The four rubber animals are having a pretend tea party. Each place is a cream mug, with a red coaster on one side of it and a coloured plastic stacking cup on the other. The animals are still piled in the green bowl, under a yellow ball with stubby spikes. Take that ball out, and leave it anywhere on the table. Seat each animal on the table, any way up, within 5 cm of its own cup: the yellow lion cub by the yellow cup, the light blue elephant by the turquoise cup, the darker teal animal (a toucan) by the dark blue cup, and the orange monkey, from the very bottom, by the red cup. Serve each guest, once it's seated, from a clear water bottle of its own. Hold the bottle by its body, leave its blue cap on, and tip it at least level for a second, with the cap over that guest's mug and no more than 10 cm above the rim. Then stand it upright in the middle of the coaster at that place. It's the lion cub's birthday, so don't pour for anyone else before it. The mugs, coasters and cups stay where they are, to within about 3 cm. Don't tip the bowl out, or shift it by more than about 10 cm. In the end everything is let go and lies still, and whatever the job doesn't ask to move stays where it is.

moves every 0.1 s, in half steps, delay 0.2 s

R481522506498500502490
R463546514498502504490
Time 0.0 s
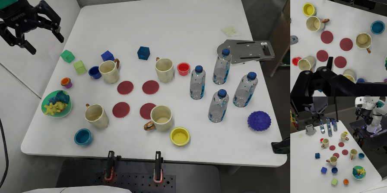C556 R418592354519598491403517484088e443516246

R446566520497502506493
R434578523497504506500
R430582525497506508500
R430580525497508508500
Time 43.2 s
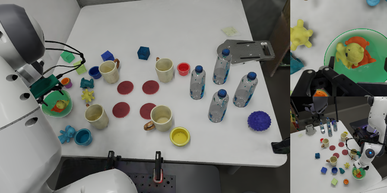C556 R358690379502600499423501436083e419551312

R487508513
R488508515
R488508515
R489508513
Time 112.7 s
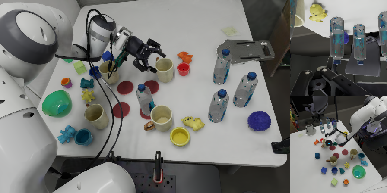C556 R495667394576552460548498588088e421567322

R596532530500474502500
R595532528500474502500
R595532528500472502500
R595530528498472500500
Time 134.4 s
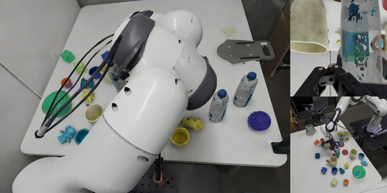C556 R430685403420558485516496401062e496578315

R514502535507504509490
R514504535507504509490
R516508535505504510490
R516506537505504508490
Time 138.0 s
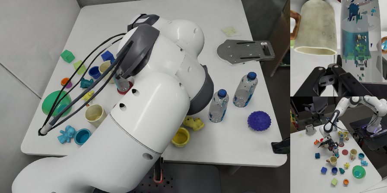C556 R432688408417554488514499401062e497585317

R500498500502500498526
R502502502502500498519
R541482506500502498510
R575462510
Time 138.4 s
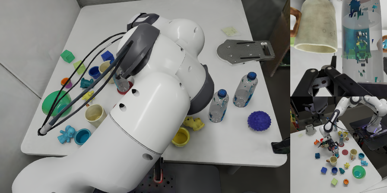C556 R431686408417554488515500401082e497584316

R592454511498502496500
R591452507496500496500
R589464501490502485500
R586478495483504476500
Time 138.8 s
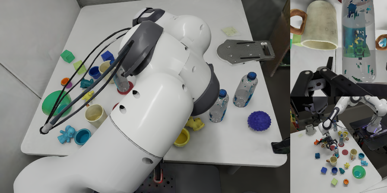C556 R440681409417555489513501401088e499581314

R591488489478504466500
R597492482474504460500
R600494480473504456500
R603494481471504453500
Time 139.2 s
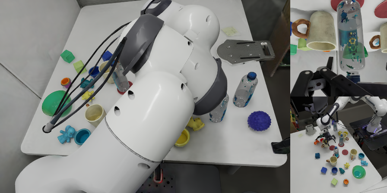C556 R453676408422561489509494401088e500576312

R603494481473504451500
R603494481473504451500
R603496481473504451500
R605496481473506451500
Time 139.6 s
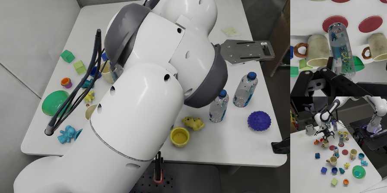C556 R468674405435574484502481402088e497568311

R605498483475508448500
R605498483477508448500
R603498483478510446500
R603498483478510446500
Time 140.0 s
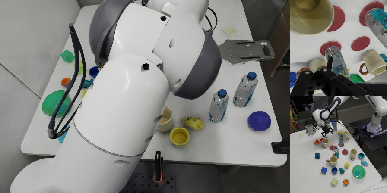C556 R483672402453585478493471405088e493563311

R603498481480512446500
R603498483480514446500
R603500483482516444500
R603500483482516444500
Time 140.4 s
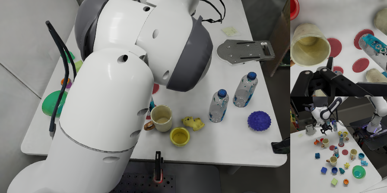C556 R498671399473592472479467408088e489559312

R601502484484518443500
R599504486484518443500
R599506488486518443500
R599508490486518443500
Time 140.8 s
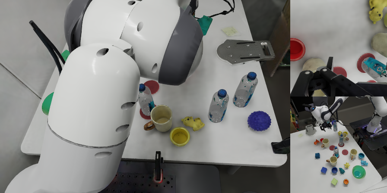C556 R511671395492594467464467413088e485557313

R599510490484518443500
R600514492484518445500
R596524492483516448500
R596536492483516448500
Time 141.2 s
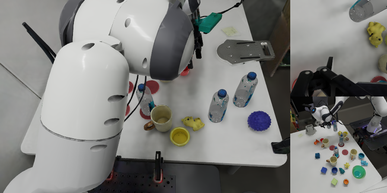C556 R528670390515590460446474420088e482558315

R594544492481514450500
R594548492481514450500
R594548494481512450500
R590546497481512452500
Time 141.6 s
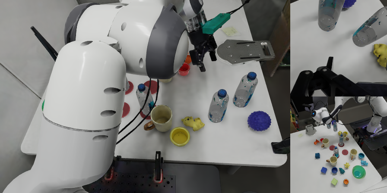C556 R542672385531582451435481427088e481564319

R565538505486508463500
R557534510488506465500
R551528511489504467500
R547524509489504467500
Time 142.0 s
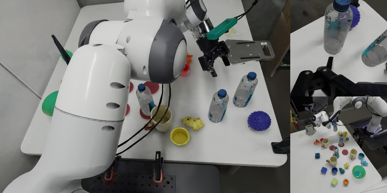C556 R554676381541571443428488432088e481574323

R541524510489504471500
R528522513492502477500
R522522516494500479500
R520520516494500481500
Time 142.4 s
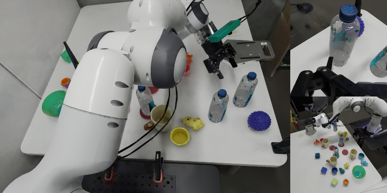C556 R561678379546564439424493435088e481581325

R520518514494500481500
R519518512492500481500
R517520510492500481500
R517520510492500481500
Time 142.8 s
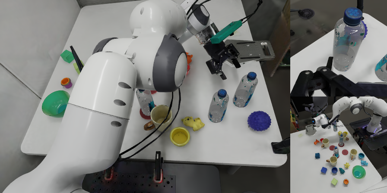C556 R564679379548561437423495436088e482586325

R511520513494500481500
R508518515494500484500
R502516516497498486500
R500514516497498488500e490546505
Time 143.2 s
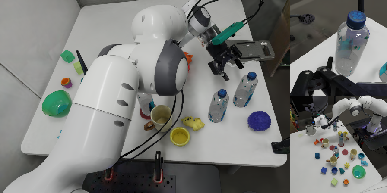C556 R567680378550558436422497437088e482591326

R497512514497498488500
R495512515497498488500
R495514515497498490500
R497510514499496492500
